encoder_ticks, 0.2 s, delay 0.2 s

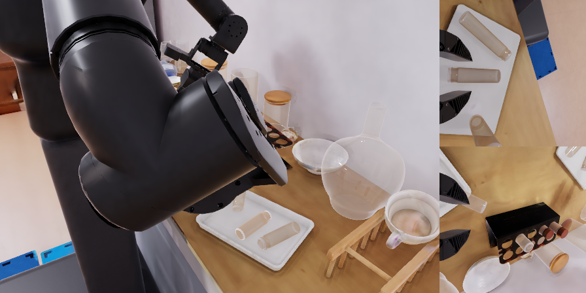R joints 14 -67 35 -138 -3 36 6, 304 -152 113, 53 46 -72, 85 -31 43, 38. L joints 93 166 34 -50 -42 -78 -7, 298 284 70, -53 20 -82, 36 93 0, 45. Camera -85 -708 580, 42 74 -53, 87 -49 0
2208,1289,2448,473,2020,2459,2115,38,3101,3942,2435,1476,1574,1157,1965,45

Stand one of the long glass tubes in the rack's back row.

2384,1309,2332,665,1743,2139,2086,39,3101,3942,2435,1476,1574,1157,1965,44
